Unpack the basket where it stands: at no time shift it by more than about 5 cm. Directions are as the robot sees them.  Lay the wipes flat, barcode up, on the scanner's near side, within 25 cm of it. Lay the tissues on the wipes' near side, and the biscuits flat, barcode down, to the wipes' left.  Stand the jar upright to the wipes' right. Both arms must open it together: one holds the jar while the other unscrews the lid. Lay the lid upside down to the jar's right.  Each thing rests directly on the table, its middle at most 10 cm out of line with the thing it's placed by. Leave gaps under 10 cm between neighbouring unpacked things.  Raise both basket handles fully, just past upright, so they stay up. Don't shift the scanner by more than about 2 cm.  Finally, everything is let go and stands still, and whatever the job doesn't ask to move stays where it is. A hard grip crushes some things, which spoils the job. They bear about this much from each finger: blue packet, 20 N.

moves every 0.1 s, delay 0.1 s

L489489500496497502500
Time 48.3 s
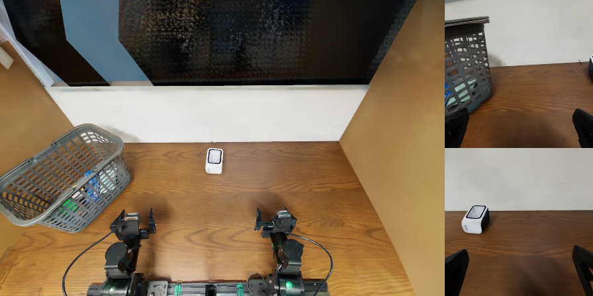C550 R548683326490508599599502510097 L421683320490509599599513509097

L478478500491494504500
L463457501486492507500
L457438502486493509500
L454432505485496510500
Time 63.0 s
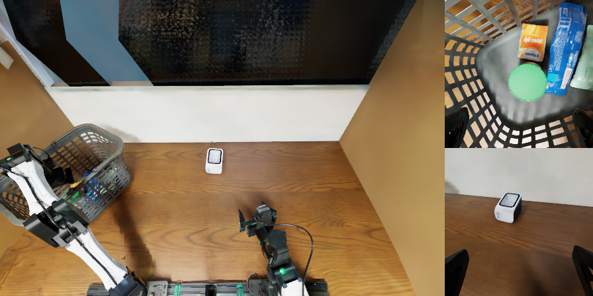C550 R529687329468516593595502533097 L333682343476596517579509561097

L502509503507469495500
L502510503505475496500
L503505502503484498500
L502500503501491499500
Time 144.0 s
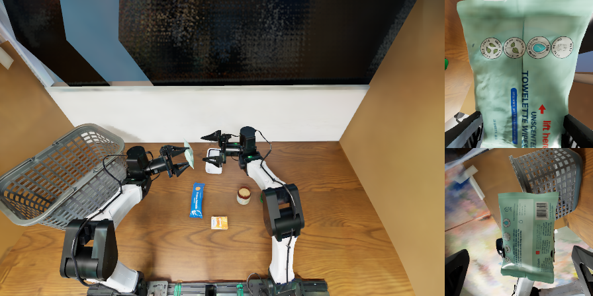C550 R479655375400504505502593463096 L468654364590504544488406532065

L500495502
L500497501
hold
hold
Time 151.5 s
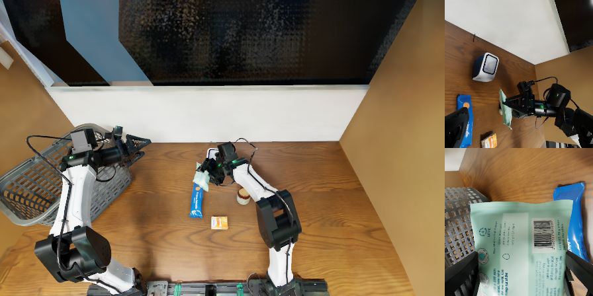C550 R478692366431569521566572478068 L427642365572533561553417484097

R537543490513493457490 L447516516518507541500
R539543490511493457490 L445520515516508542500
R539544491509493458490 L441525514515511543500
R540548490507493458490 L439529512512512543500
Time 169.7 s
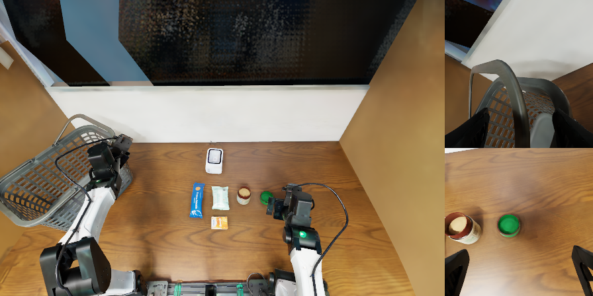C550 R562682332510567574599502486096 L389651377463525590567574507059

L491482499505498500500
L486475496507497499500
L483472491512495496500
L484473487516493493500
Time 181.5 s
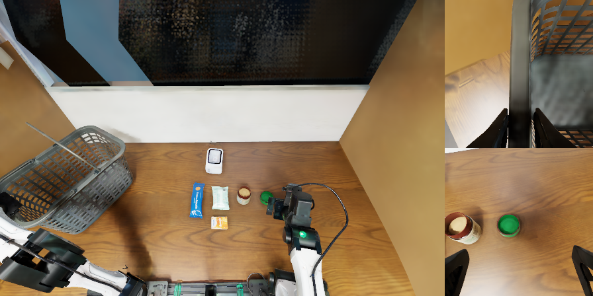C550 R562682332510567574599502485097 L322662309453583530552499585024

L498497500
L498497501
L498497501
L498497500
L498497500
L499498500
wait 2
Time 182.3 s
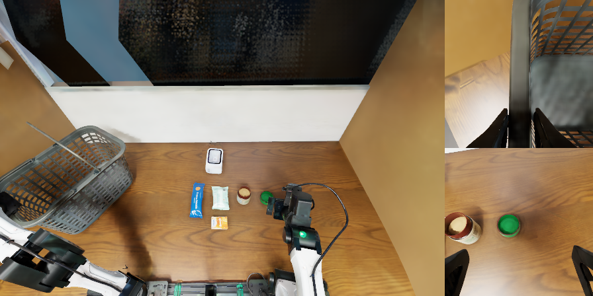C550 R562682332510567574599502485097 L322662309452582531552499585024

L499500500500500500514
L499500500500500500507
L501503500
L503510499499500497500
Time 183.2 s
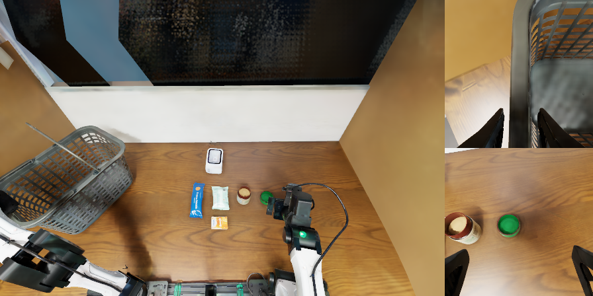C550 R562682332510567574599502485097 L321660309451581531552500585031

L501503500
L501502500
L501502500
L501502500
L501502500
L501502501
hold
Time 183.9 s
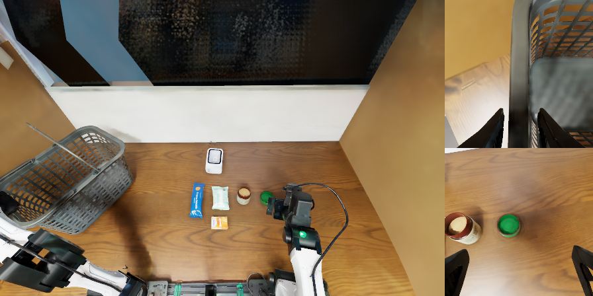C550 R562682332510567574599502485097 L322660309451582531552499585031

hold
hold
hold
L499501499501500500495
L499500498501500500495
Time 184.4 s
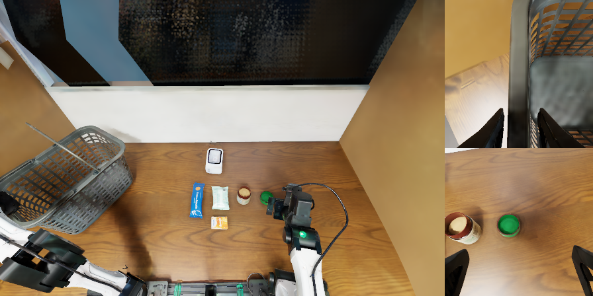C550 R562682332510567574599502485097 L322661309452582531553499585030

L499501499500500500494
L499501499500500500494
L500501500500500500494
L500500501500500500494
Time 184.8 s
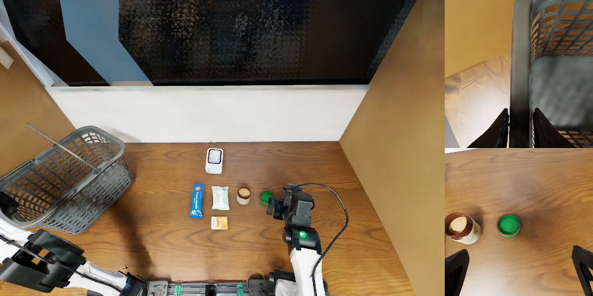C550 R562682332510567574599502485097 L322661308452582531552499585021

L500500501500500500494
L500500501500500500494
L500500501500500500495
L500500501500500500495
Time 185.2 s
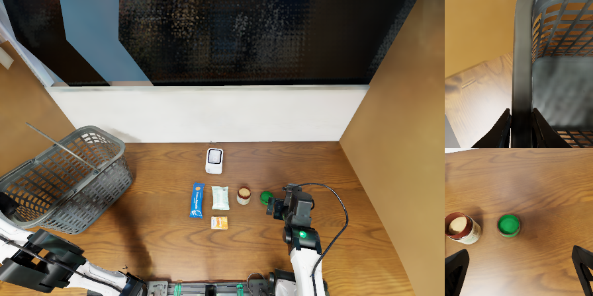C550 R562682332510567574599502485097 L322661308452582530552499585019

L500500500500500500507
hold
hold
hold
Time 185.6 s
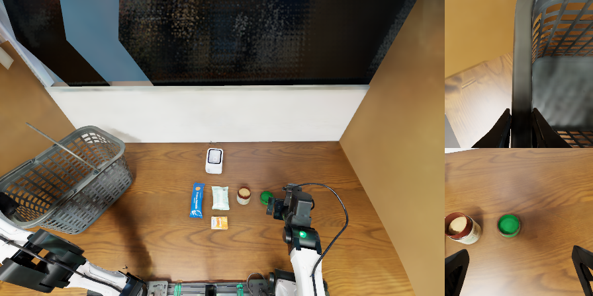C550 R562682332510567574599502485097 L322661308452582530552499585019

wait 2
L500491502498500502500
L500481503496501504500
L501473504493501507500
L501466506492501509500
L503467505493501509500
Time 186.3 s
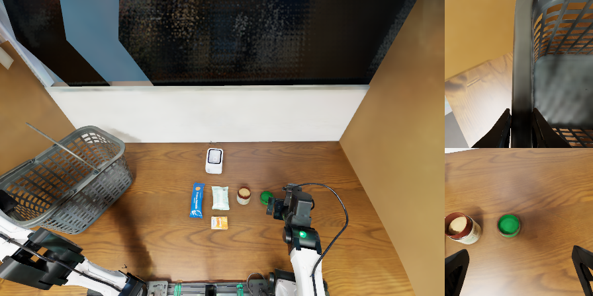C550 R562682332510567574599502485097 L322657308450583524552506585019

L503471505494501508500
L502479504496500506500
L501486503498500504500
L500491502499500503500
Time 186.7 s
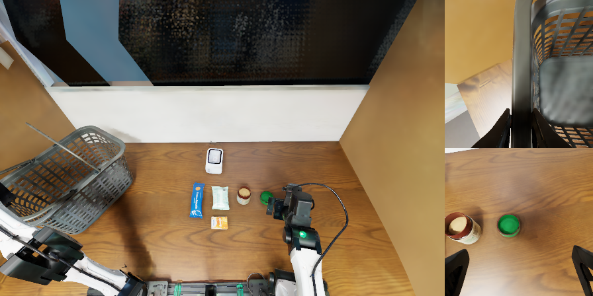C550 R562682332510567574599502485097 L323651309447582520552513585019

L500493501
L500493502
L501494502
L500494502
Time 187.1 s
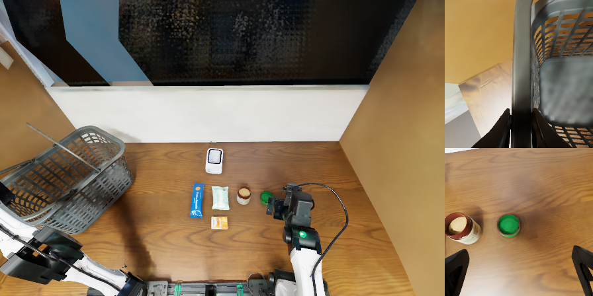C550 R562682332510567574599502485097 L323651309447582519552514585019

L500495501
L500496501
L500497500
L500498500
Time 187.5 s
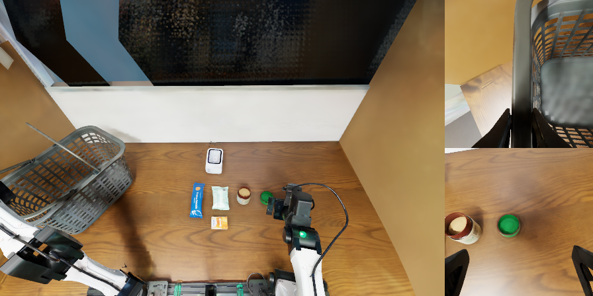C550 R562682332510567574599502485097 L323650309446582519552515584019

L500498500
L500498500
L500498500
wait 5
L500498500501500500540
L501498500501500500540
L501500499500500500527
L501502499500500499508
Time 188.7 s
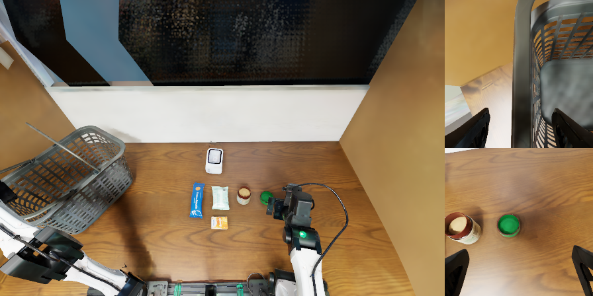C550 R562682332510567574599502485097 L322649310445581520552515584060

L502502499
L502502499
L502502499
L501502498
L501502498
L501502499
L502502500506500497500
L502502501512499494500
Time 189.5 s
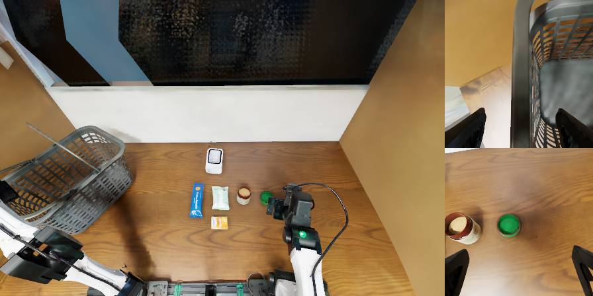C550 R562682332510567574599502485097 L323649310445581521552513584065

L504502504521499490500
L502501504528497488500
L504501506534497485500
L506501510537498483500
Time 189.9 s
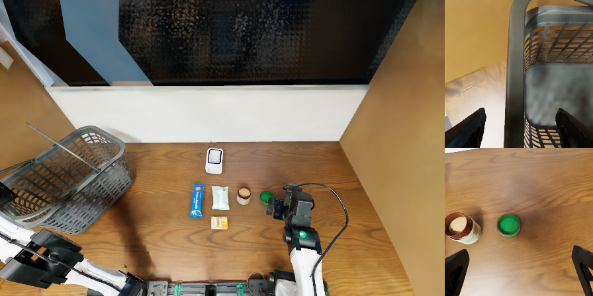C550 R562682332510567574599502485097 L323650311451579536552493585065

L508500511538498482500
L510500513538499481500
L511499512535499482500
L511498510532500483500
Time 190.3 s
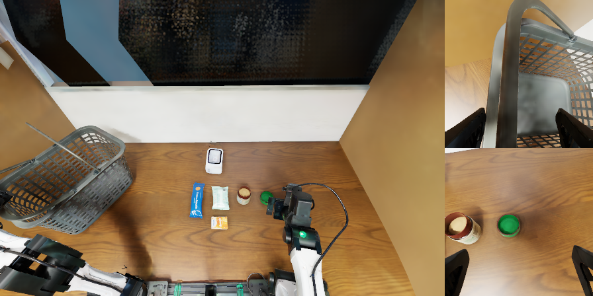C550 R562682332510567574599502485097 L323651313459566562546456577065

L510498507526500485500
L509498504521500487500
L507498502514500491500
L505498500508500494500
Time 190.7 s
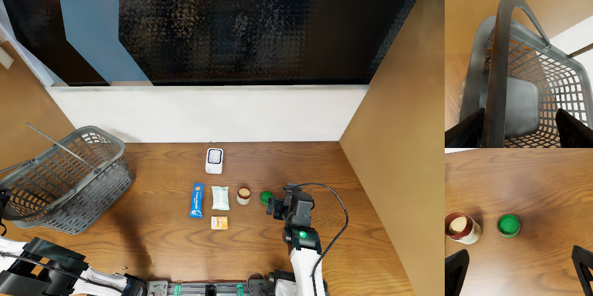C550 R562682332510567574599502485097 L325651316465553577539434564065

L502498499505500496500
L500499497503499498500
L499500496
L499501496
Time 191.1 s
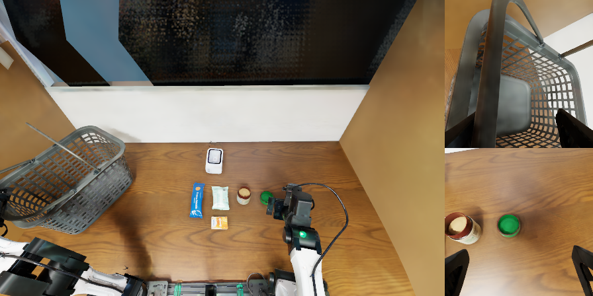C550 R562682332510567574599502485097 L326650316467550580537429560065

L499501497
hold
hold
hold
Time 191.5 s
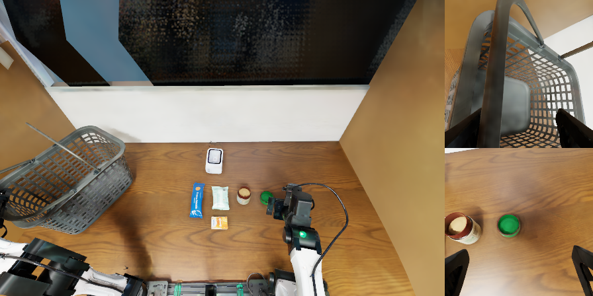C550 R562682332510567574599502485097 L325650316467550580536428560065

hold
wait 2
L501491500497500502477
L502482501494500504477
L505469507493499508489
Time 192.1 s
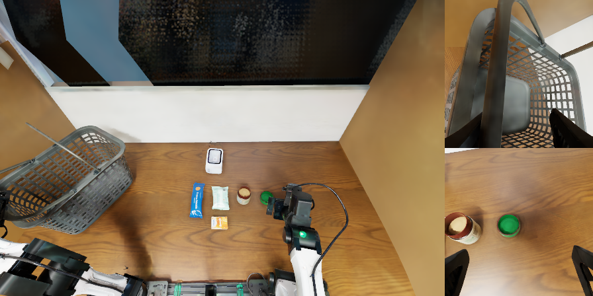C550 R562682332510567574599502485097 L326650315467551579534428561048

L505459514493498512500
L515457525492497514500
L522452532491496515500
L529453537491495516500
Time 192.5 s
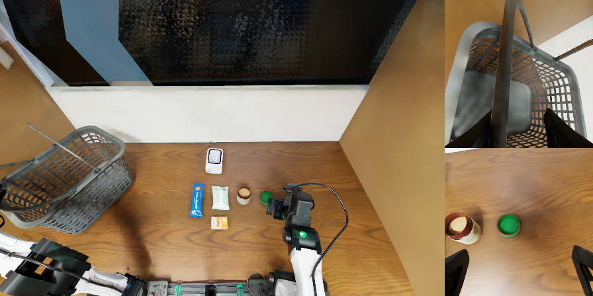C550 R562682332510567574599502485097 L330638321461554574540438567043

L531455539491494516500
L531468538491492515500
L529478538491491514500
L520486529493491511500
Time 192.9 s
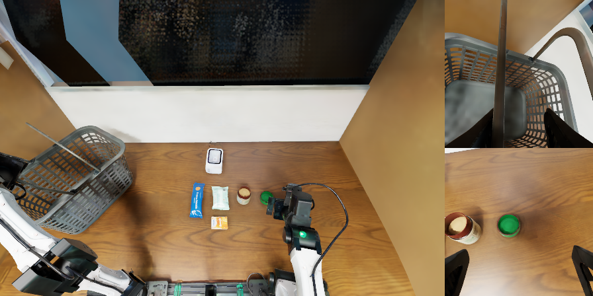C550 R562682332510567574599502485097 L341628335453553571548449571043

L513488522495491509500
L507491517497492506500
L506494517498494504500
L505498519498495502500
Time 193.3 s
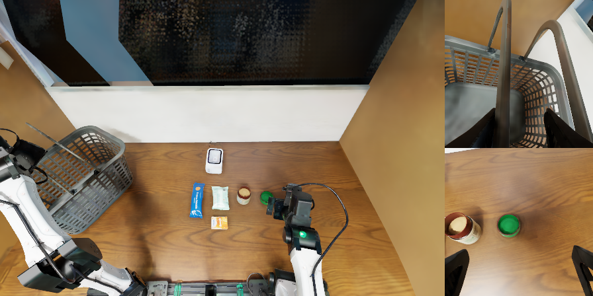C550 R562682332510567574599502485097 L348625343447553567549455575043

L504503520498496501500
L501505516498497501500
L498505511498497501500
L496504509498498501500
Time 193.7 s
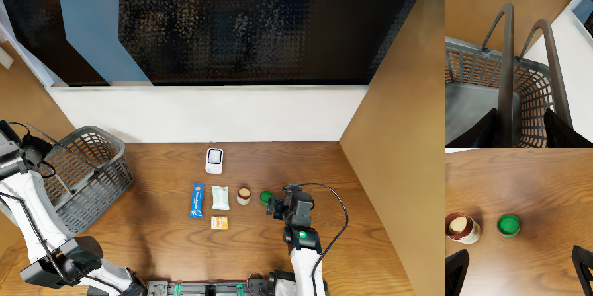C550 R562682332510567574599502485097 L351624347445552565548456576043

L496504509
L496504509
L496504509
L497503507
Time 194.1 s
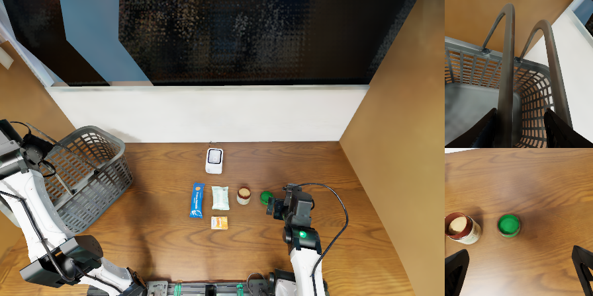C550 R562682332510567574599502485097 L350625348445552565548457576043

L499501503
hold
hold
hold
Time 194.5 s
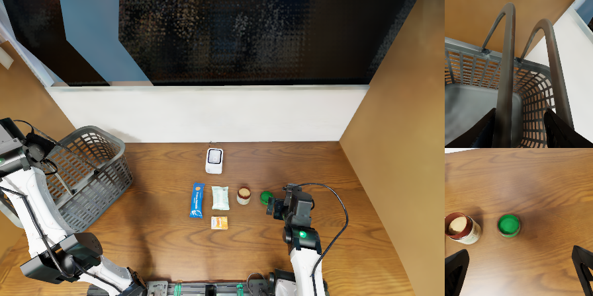C550 R562682332510567574599502485097 L350625349444553564548458577043

hold
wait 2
L506493494
L512485488
L515477483
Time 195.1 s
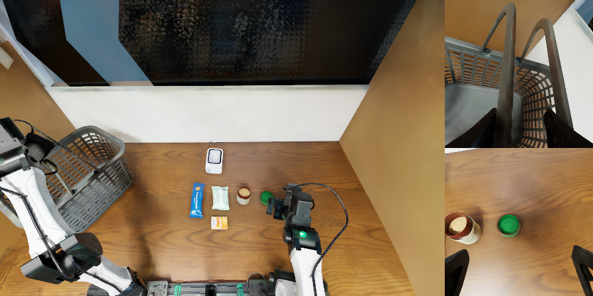C550 R562682332510567574599502485097 L351625348444554563547458578043

L517472480
L519467477503500502500
L521464475503501502500
L514467469501508506500
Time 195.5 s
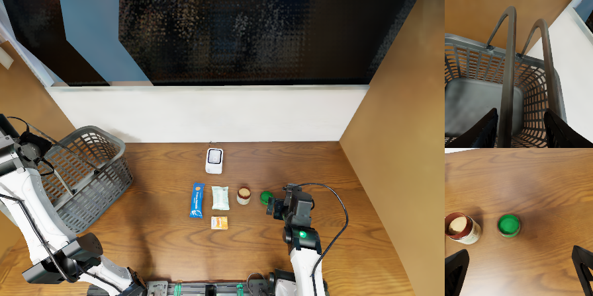C550 R562682332510567574599502485097 L356619343445556562547459578043

L507471466499516509500
L498486463495524512500
L495491464495531516500
L499497466495536519500
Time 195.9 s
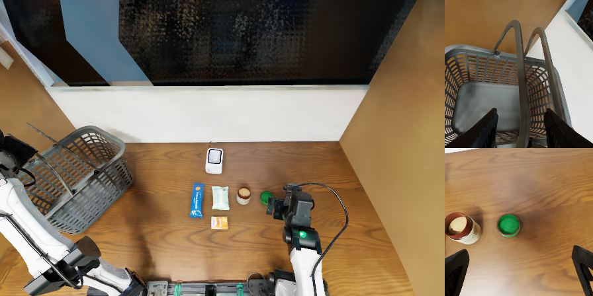C550 R562682332510567574599502485097 L355612331448553566557464574043

L502501470496539520500
L504504474498540521500
L505505475500539522500
L508505478503535521500
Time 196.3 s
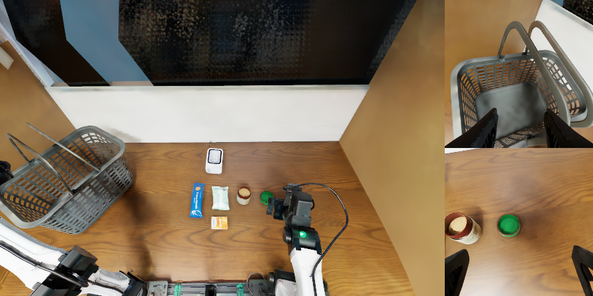C550 R562682332510567574599502485097 L349613318460550577580479556043

L510503480505532521500
L512500486506527518500
L513498489506522515500
L512497495505515510500
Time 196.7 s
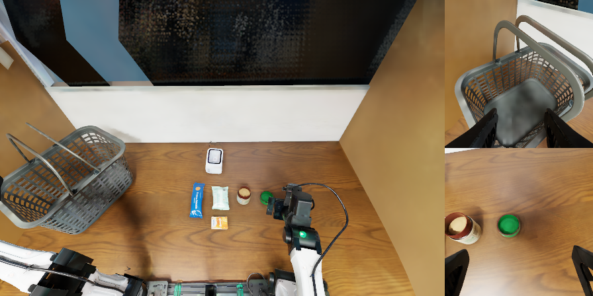C550 R562682332510567574599502485097 L349615310474543587595495531043

L509499498504510506500
L507500499503506502500
L506501498503504500500
L505501497503503500500
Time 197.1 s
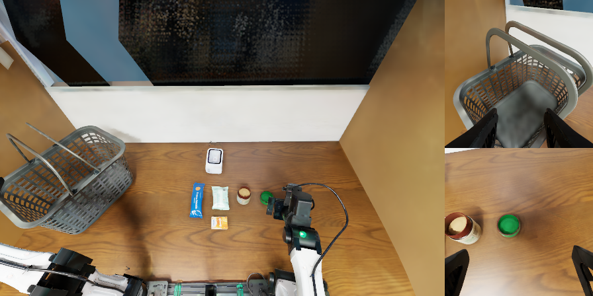C550 R562682332510567574599502485097 L350615311477540589597499525043

L505501497502503499500
L504499498
L504497499
L503497499
